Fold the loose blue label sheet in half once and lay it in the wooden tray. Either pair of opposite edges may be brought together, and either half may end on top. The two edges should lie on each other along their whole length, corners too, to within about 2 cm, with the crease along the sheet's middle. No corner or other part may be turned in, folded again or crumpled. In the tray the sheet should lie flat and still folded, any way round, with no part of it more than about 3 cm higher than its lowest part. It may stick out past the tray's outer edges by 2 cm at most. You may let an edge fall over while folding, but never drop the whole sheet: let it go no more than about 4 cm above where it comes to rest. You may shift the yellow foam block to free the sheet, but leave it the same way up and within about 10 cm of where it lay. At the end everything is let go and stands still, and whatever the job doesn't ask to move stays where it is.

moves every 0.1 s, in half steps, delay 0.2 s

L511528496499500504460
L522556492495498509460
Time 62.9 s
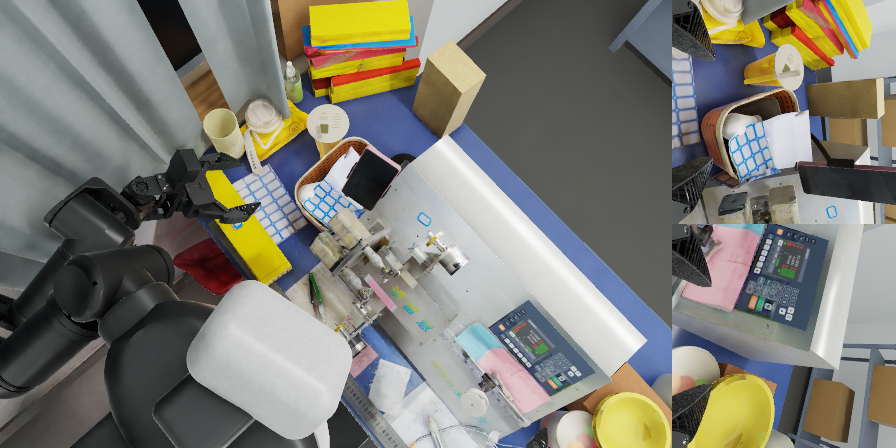C573 R605749223535558574590501456093e506741181 L456748344574557535543499410093e363709254

L529566487492500509460e481502552
L528564485493500512461e480504561
L525570479492500516476
L526564478490500515486
L526562478490500518495
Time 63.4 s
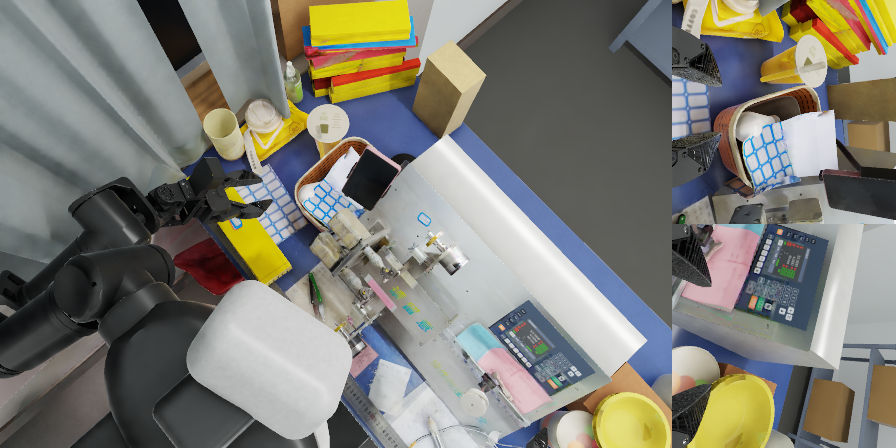C573 R605749223535558574590501456093e506741181 L461765342565568534546500411035e362713264

L524566478489498519500e528546560
L525556479492500516500e530542551
L520558475488498521500
L517558473485494524500
L524532481490498512500
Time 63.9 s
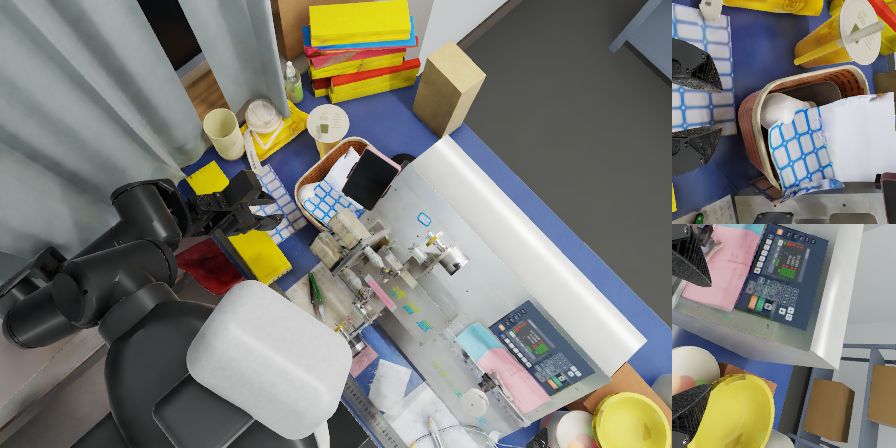C573 R605749223535558574590501456093e506741181 L464782337548583529549501413033e370723275

L521526484491498511500e549536528
L507534482489494517500
L511532486489494514500
L498524499493496512500e508500559
L496520502495496512500e509500546
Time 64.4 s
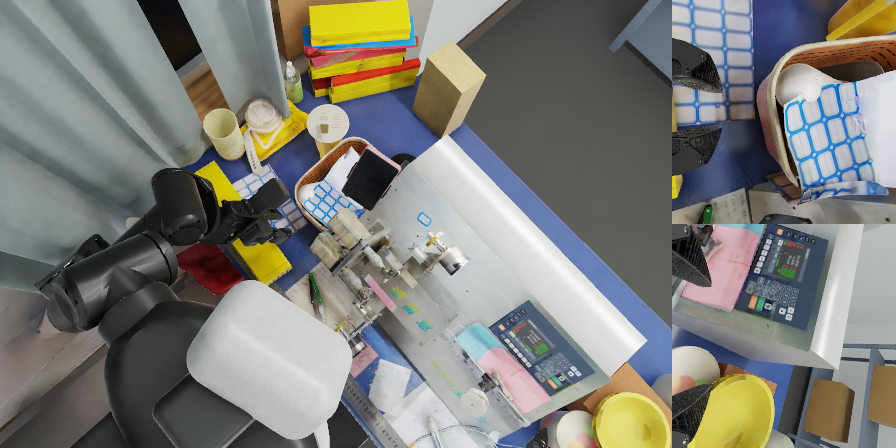C573 R605749223535558574590501456093e506741181 L468788332539589523552499415033e380732283

L499518494494498511500
L504518493494498508500
L504514495495498506500
L503512490495498506500e501496527
L502512491495500506500e494490532
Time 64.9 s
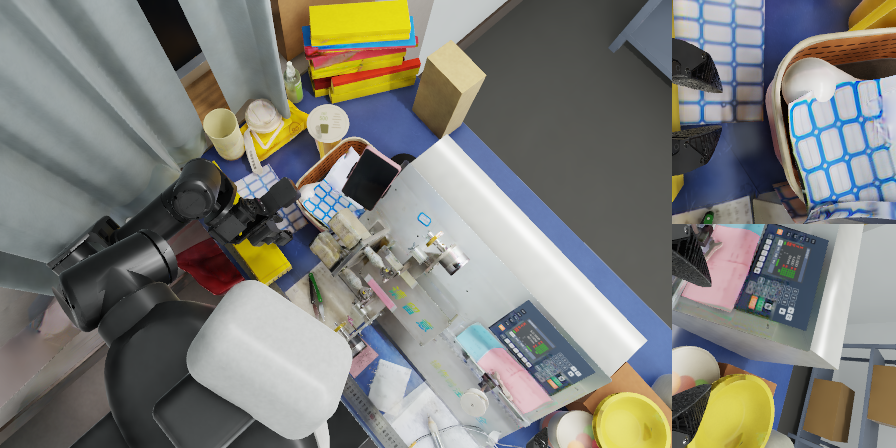C573 R605749223535558574590501456093e506741181 L467792331531593520554500416033e383732292

L499514494498500506500
L501512496498498506500
L504508493e490484534
L504504495e484482531
L495504496
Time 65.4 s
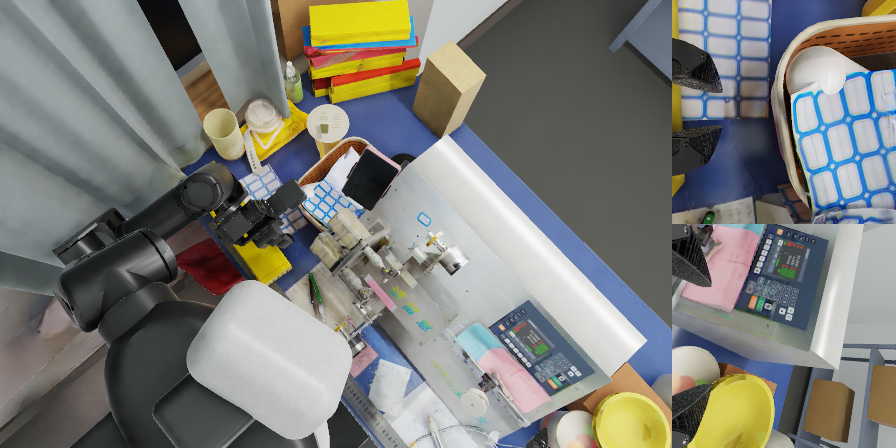C573 R605749223535558574590501456093e506741181 L468795330526595518556500417033e384732297

L499502494
hold
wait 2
L499502494
L499506492499502502500
L500506490e484480526
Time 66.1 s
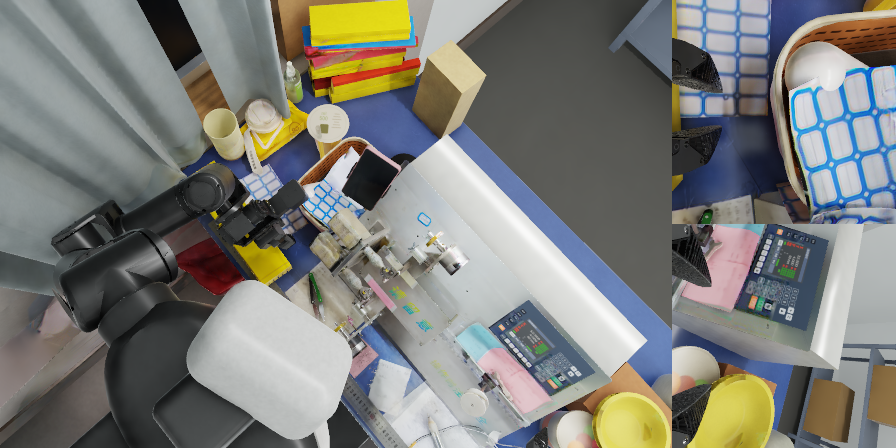C573 R605749223535558574590501456093e506741181 L467795329526595517555500417033e382729301

L501508493e479474535
L496508492
L498508490
L499506494e489484519
L500506497e487480525
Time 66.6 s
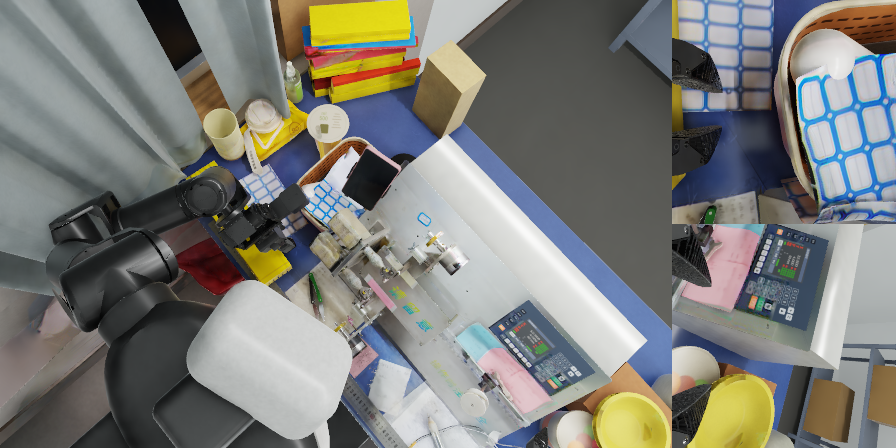C573 R605749223535558574590501456093e506741181 L468797328526595517555500417033e379726304

L497508497
L500508497
L500506500
L499506502
L500506500e495492512
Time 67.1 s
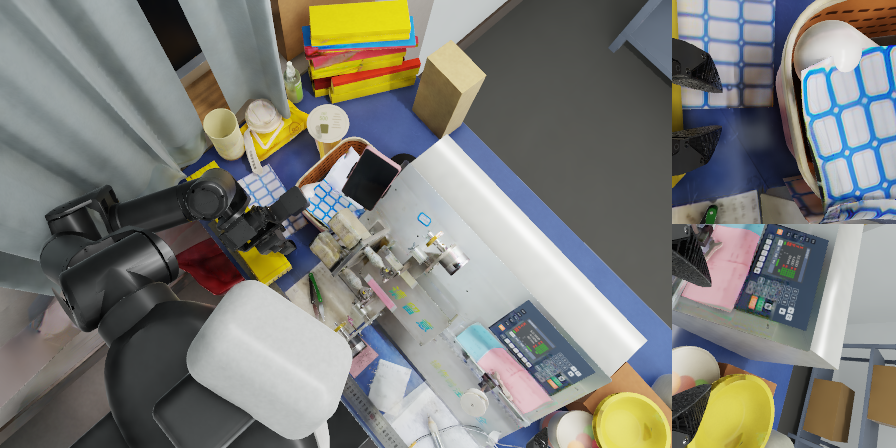C573 R605749223535558574590501456093e506741181 L468798327526595517555500416033e378724307

L500506500e495490512
L497508500
L497508500
L500500500
hold
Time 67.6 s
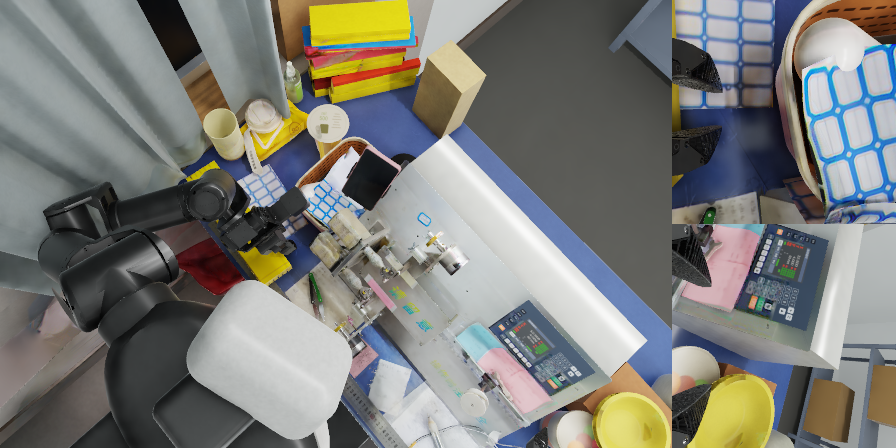C573 R605749223535558574590501456093e506741181 L468799327526595517555500416033e378723308

hold
hold
hold
L499500502500500500467
L499498502500500500467
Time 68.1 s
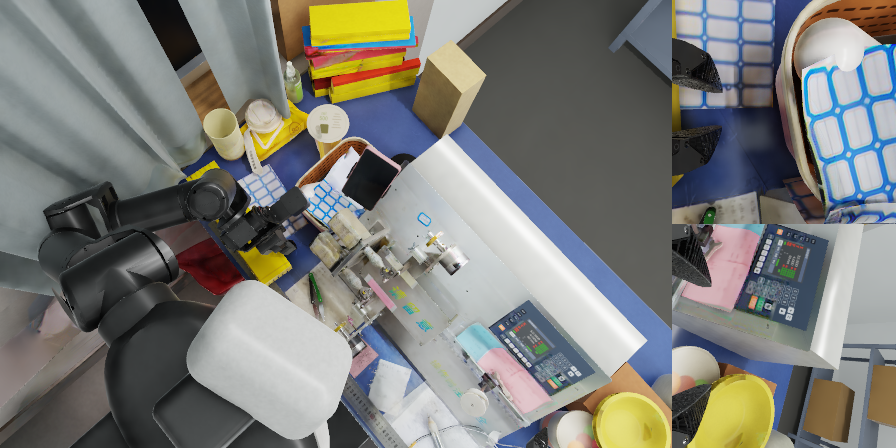C573 R605749223535558574590501456093e506741181 L468799328525595517555500416029e378723308

L500498497498500499476
L498500496498500499493
L500500497500500500493
L500500497500500500493
hold
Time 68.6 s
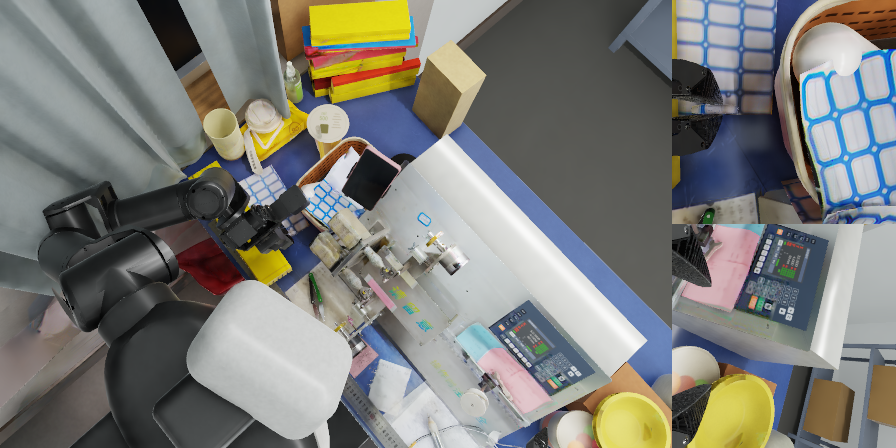C573 R605749223535558574590501456093e506741181 L468799328526595517555500417009e377723308

hold
hold
hold
L503480503
L506460505
L507438514
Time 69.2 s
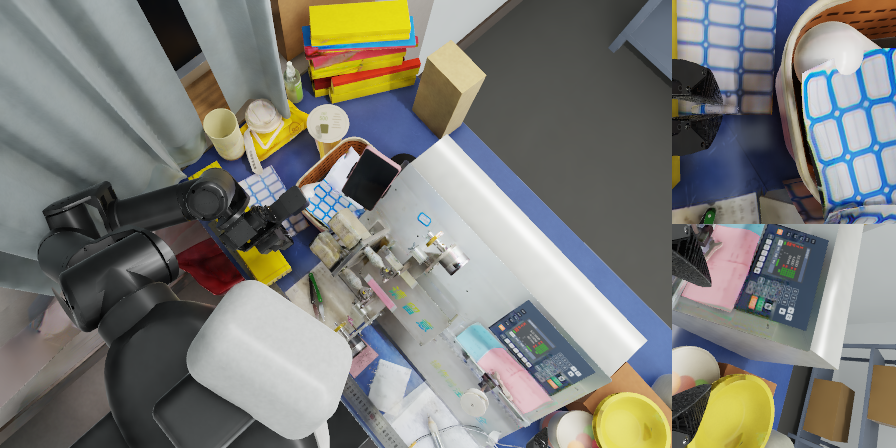C573 R605749223535558574590501456093e506741181 L468798327526595516555499417009e377722309

L506428518
L503416518507500498493
L502406517511500496493
L496396520514500493493e468430548
L491392524516500493493e458412551
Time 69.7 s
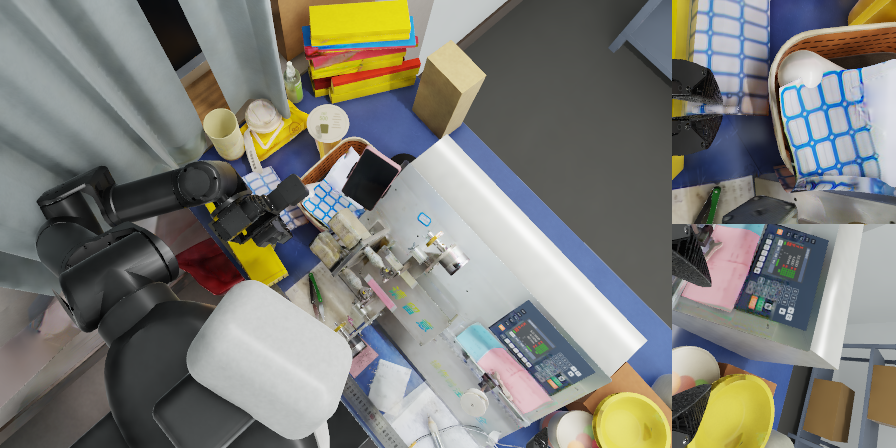C573 R605749223535558574590501456093e506741181 L468779328527595518555501417009e376717315

L475396539519496495493
L467404553520492498493
L462430565517490501493e467436509
L462454565514490502493e469440506
L465470554510490503493
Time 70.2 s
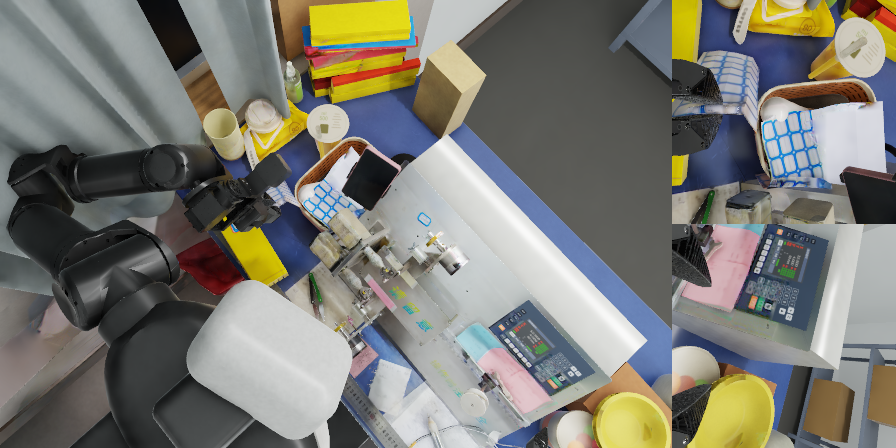C573 R605749223535558574590501456093e506741181 L462755339528590533560510421009e368702321

L465472552507494504493
L460474561509500505493
L470480548507498504493e484468497
L473480542505498504493e485460503
L466474547506502505493
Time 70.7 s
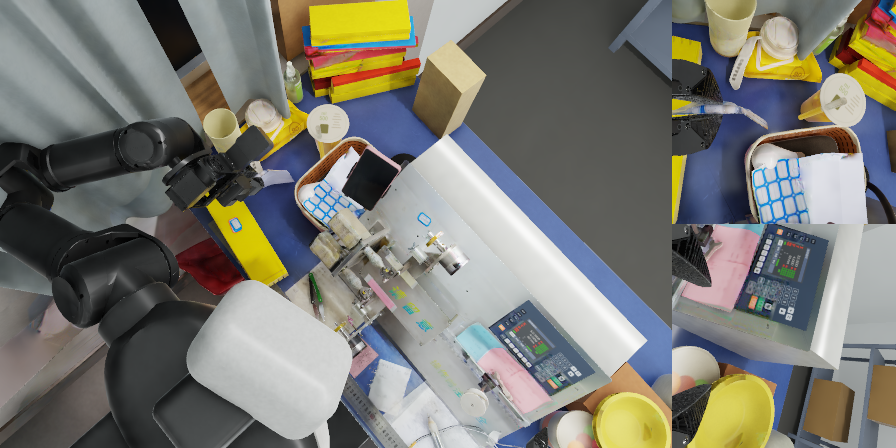C573 R605749223535558574590501456093e506741181 L455750350525589538562516423009e364695321

L467454553509502505493
L470440548509500502493
L471420551510498503493e490452509
L467408556512498502493e488440511
L460398561512500502493
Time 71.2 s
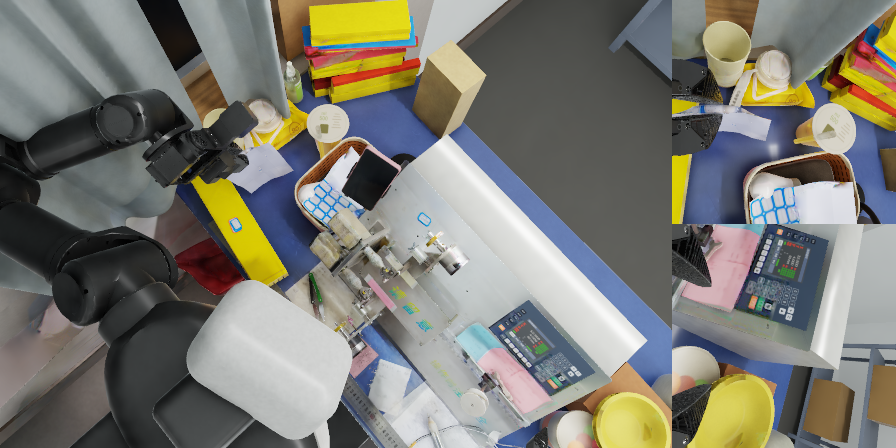C573 R605749223535558574590501456093e506741181 L446736361523587543560522423009e361687322

L457398561509500502493
L454404571507498501493
L450412576506498499493e498452509
L451436571e499460504
L455454567501498498493
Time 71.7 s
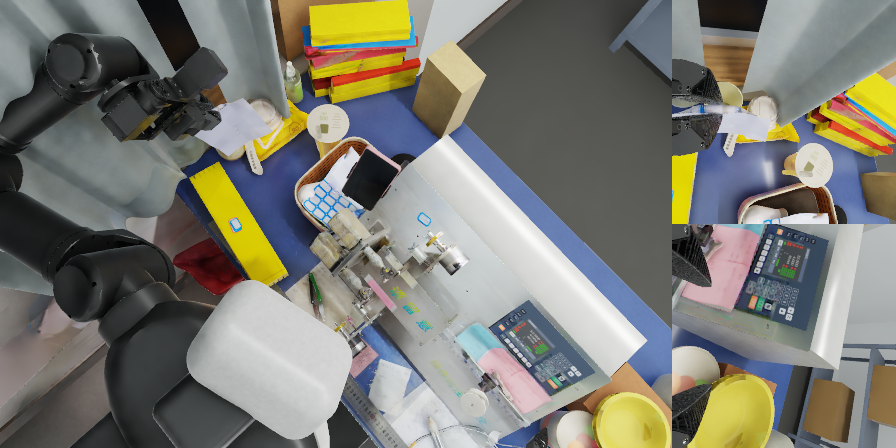C573 R605749223535558574590501456093e506741181 L436715374522586546559526423009e360676324

L457468561498498496493
L467472543
L462478546500498500493e488452480
L460490555496498499493
L456488559
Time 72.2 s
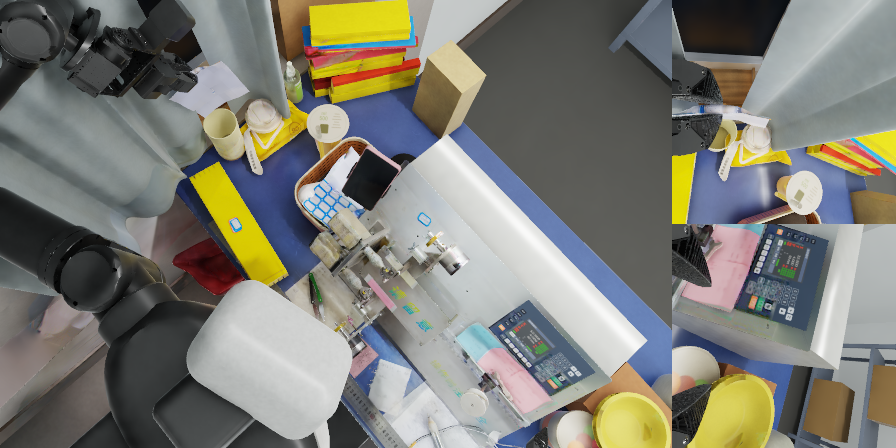C573 R605749223535558574590501456093e506741181 L428709386524586545559524423008e358665322

L459492559497496497493
L462496555494496498493
L469496544
L479498535496498499493e501470496
L482496532e501464493
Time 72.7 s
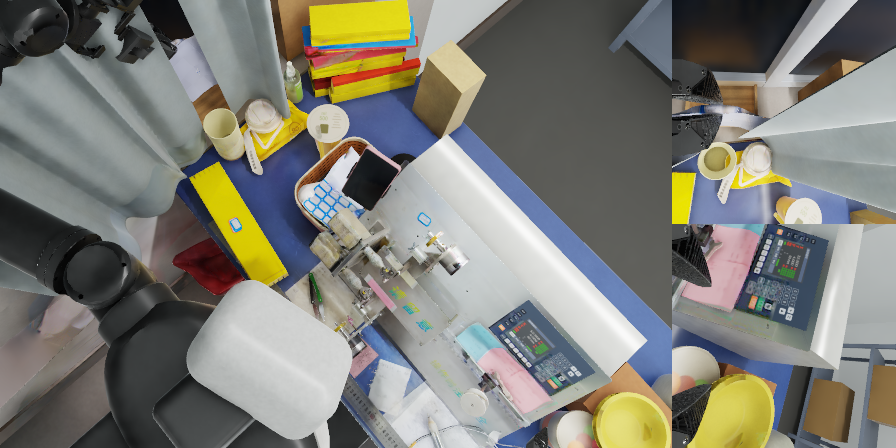C573 R605749223535558574590501456093e506741181 L418708401525587542562519424008e358659321

L473498529
L481498523499496502493
L487498518
L493496515e504468495
L494496513e503460490
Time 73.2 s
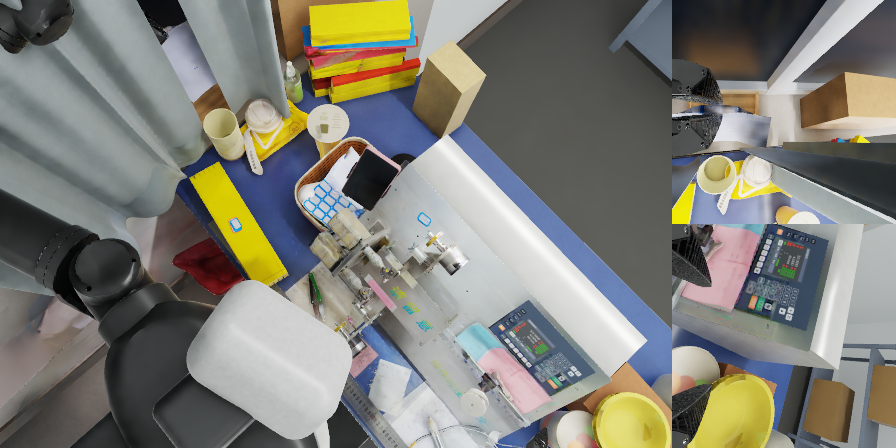C573 R605749223535558574590501456093e506741181 L414707407523588541563518424008e359655321

L484496513499496502493
L488498511
L490496512
L494498511e507472495
L495498509e506468492
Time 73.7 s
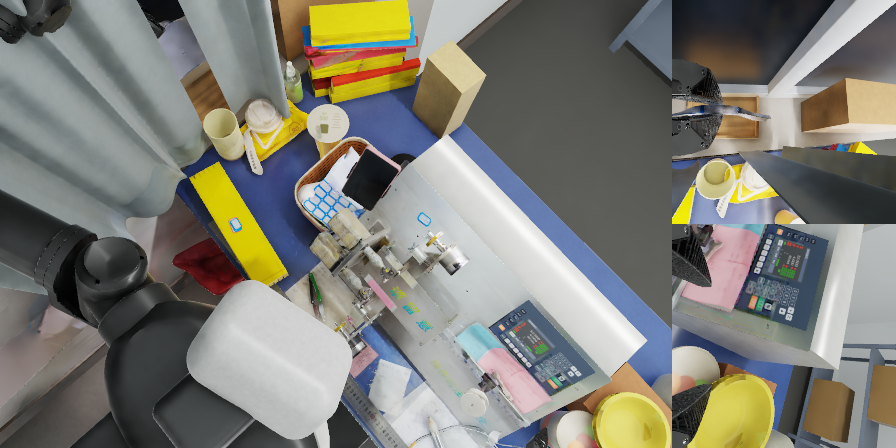C573 R605749223535558574590501456093e506741181 L413707409523588540563518425008e360650320

L489498507
L495498503
L499496502
L499496502
L497496503
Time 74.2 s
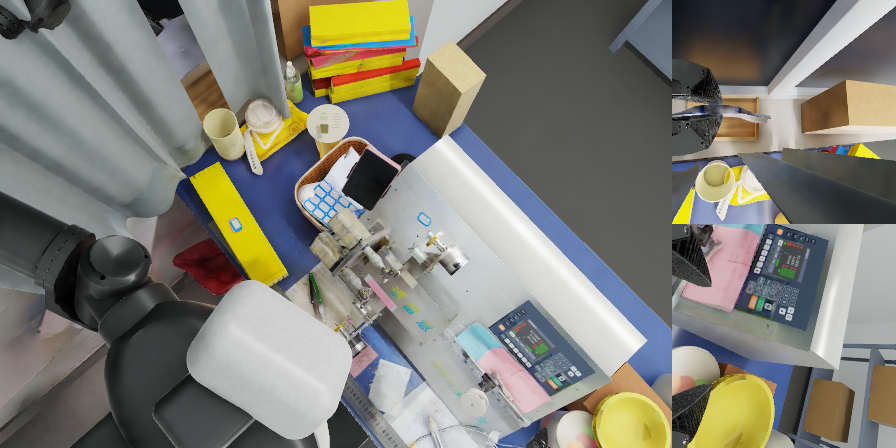C573 R605749223535558574590501456093e506741181 L412707410523588540563518425008e360647319

hold
hold
hold
hold
hold
